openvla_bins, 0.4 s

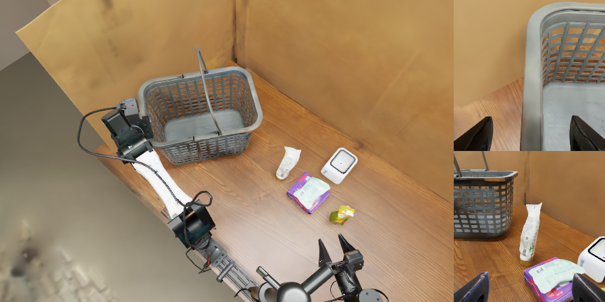R 311 268 868, -24 -85 48, 97 -22 10, 60. L -295 -96 971, -15 -44 89, 98 -21 6, 53. Camera 1150, -2 -45 -89

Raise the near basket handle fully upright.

128 128 128 128 128 128 152 125 133 149 117 129 125 126
